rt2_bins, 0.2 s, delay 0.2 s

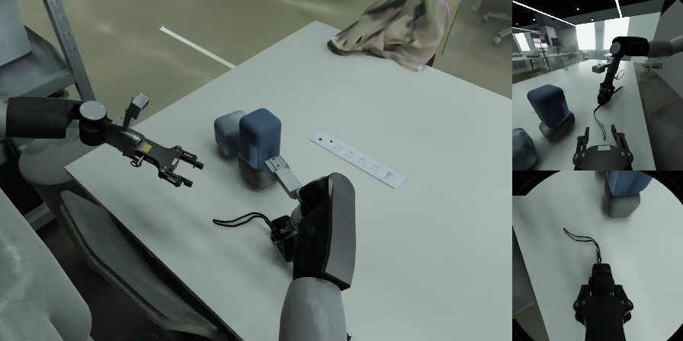R 505 -100 68, 12 36 -92, 94 -33 -1, 42. L 436 143 145, 40 -85 -34, -90 -43 0, 55. Camera 81 -425 853, 48 48 -73, 70 -71 0

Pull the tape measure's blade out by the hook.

0 127 129 123 126 128 127 255 128 128 128 128 128 128 55
